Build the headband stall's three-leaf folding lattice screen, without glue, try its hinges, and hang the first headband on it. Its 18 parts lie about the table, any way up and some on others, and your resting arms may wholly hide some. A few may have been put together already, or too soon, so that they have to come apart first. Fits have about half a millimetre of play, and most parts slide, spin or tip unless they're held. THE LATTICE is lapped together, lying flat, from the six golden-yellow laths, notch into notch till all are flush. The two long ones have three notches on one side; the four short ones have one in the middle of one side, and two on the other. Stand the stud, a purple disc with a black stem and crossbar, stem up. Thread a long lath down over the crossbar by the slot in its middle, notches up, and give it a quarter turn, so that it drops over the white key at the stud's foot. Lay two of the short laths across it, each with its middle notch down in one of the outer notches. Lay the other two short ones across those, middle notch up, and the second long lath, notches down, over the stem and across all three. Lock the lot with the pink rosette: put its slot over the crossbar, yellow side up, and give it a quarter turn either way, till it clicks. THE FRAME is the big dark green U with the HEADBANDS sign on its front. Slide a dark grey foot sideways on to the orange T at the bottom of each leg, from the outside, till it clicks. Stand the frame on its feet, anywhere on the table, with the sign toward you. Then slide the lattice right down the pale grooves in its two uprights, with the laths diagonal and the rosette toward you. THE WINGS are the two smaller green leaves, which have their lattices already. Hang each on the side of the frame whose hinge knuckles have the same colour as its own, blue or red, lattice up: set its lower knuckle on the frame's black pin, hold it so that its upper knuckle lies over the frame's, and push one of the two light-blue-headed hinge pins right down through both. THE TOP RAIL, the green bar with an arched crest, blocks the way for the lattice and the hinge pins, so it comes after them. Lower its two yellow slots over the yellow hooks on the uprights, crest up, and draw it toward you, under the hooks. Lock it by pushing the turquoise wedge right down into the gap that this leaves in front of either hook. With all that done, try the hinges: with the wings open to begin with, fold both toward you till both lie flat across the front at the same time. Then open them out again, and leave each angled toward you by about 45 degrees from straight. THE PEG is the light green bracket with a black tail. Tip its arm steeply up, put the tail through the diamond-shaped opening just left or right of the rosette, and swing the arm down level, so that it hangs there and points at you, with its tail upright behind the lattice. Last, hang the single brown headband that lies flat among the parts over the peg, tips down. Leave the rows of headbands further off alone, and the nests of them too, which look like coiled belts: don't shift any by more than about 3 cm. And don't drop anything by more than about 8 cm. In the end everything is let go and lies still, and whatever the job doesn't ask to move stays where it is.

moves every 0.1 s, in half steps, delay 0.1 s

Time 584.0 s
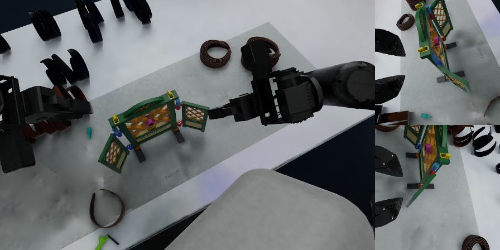C568 R519649321456584530585529544038e631591288 L430639314530591530409537481034e404576223

L459520496489462494500
L460520494489464494500
L463522497489464494500
L463524497490462492500
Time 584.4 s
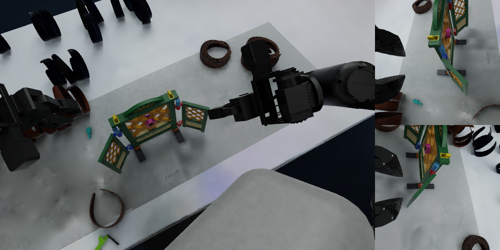C568 R519649321456584530585529544038e631591288 L422642314526591531420539454034e401577218

L465528498490462492500
L465530498490462492500
L468530499492464493500
L469530497492464493500
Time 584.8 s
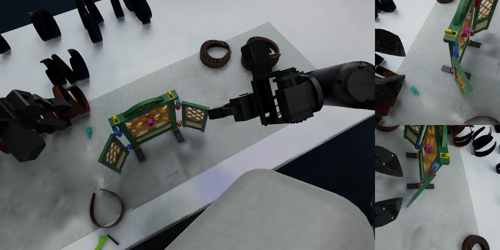C568 R519649321456584530585529544038e631591288 L415647315523592533438539432034e399579213

L471532498492462493500e494526481
L472532500493462491500e495526485
L477530504493464489500
L475530504493464491500
